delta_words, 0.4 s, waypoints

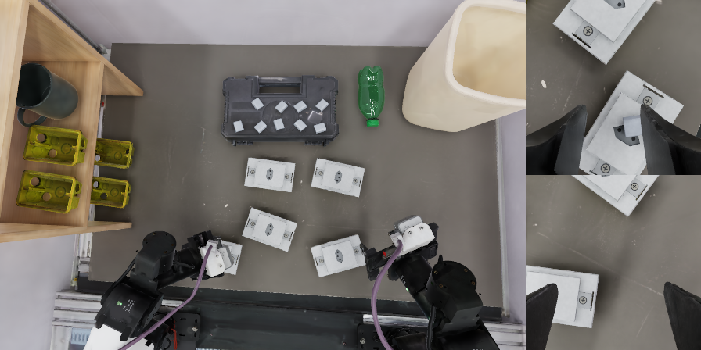R 214 684 -58, -31 65 70, 92 0 40, 88. L -145 737 -87, 71 66 25, 33 1 -94, 45. Camera 861, -6 99 11, 100 6 0

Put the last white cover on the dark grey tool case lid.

R right 0 L left 13 down 36 near 32 tipnear 2 tipleft 3 close 1
